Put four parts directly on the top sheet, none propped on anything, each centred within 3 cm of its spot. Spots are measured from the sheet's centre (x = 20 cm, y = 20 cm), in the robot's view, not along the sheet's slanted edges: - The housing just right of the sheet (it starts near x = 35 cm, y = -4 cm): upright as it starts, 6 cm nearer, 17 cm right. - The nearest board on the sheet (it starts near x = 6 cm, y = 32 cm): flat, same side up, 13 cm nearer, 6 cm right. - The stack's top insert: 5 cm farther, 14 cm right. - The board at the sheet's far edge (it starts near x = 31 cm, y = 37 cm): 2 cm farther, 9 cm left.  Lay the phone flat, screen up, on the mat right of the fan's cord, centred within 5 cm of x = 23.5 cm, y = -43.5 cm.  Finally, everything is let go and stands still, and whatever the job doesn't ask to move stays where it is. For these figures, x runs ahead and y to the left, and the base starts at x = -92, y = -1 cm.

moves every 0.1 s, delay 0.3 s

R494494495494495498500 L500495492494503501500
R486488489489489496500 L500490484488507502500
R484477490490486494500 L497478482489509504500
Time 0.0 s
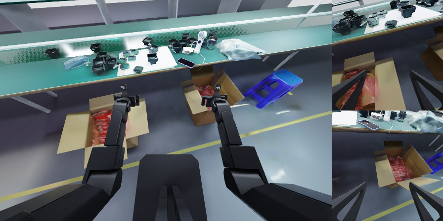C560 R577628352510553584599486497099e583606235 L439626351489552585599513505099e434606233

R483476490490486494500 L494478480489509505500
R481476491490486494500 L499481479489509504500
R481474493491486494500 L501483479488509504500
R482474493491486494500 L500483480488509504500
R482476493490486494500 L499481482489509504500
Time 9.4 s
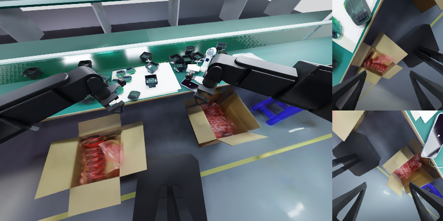C560 R546598332499600500551500586099e618541296 L438600320500600500576500435099e377543269

B521502500
B521502500
B521501500
B520501500
B520501500
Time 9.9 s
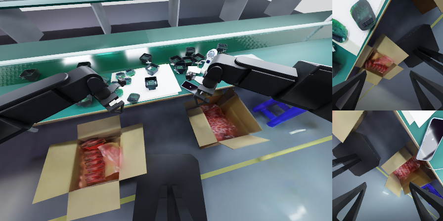C560 R542595325499600500550500586099e614538289 L434596312500600500577500436099e374540260

B520502500
B520502500
B520502500
B521502500
B521502500
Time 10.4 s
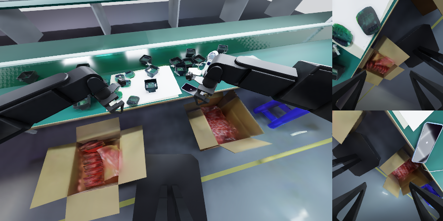C560 R545598326499600500550500586099e616541291 L437600313500600500577500436099e376543261

B521501500
B521501500
B520501500
B520502500
B520502500
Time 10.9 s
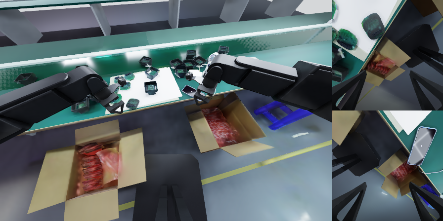C561 R544594325499600500551500586099e615537290 L435596313500600500576500435099e375539261

B520502500
B521502500
B521502500
B521502500
B521502500
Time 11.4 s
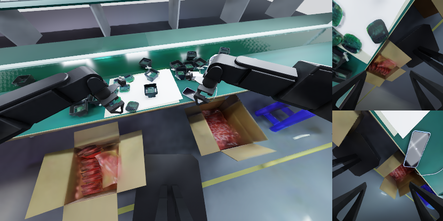C560 R545598326499600500550500587099e617541291 L437599312500600500577500436099e377543260

B520501500
B520501500
B520501500
B520502500
B521502500
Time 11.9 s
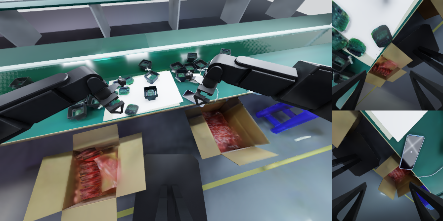C560 R544601325499600500551500586099e615544290 L435603314500600500576500435099e374546263

B521502500
B521502500
B521501500
B520501500
B520501500
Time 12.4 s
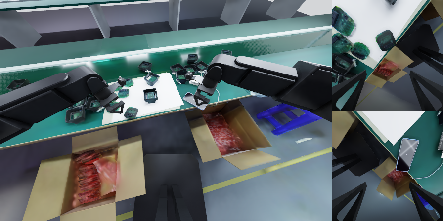C561 R546598325499600500550500586099e617541290 L437600313500600500577500436099e377543261

B520502500
B520502500
B521502500
B521502500
B521502500
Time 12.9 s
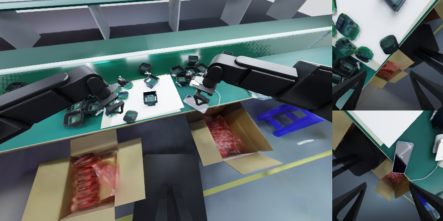C560 R545598325499600500549500587099e617541291 L436600311500600500577500437099e377543259

B521502500
B520502500
B520501500
B520501500
B520501500
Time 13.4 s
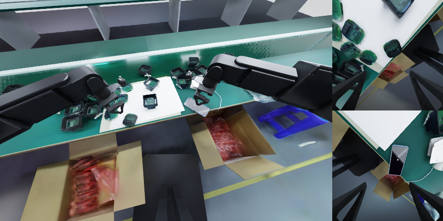C560 R548598325499600500550500586099e619540290 L440599312500600500577500436099e380543260

B521502500
B521502500
B521502500
B521502500
B520501500
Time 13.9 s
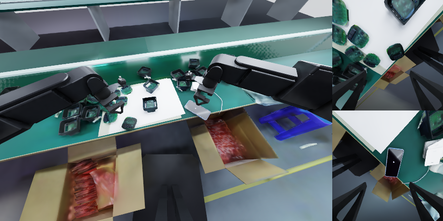C560 R547599324499600500550500586099e618542289 L438601312500600500577500436099e378544260

B520501500
B520501500
B520502500
B521502500
B521502500
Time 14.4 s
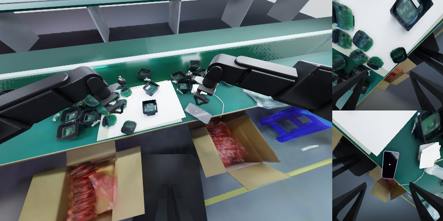C560 R545598327499600500551500586099e616541291 L436599315500600500576500435099e376543264

B521502500
B521502500
B520502500
B520502500
B520501500
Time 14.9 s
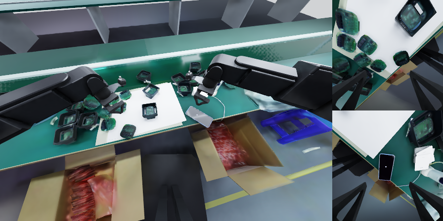C560 R546598325499600500550500587099e617541290 L437600312500600500577500436099e377543260

B520501500
B520501500
B520502500
B521502500
B521502500
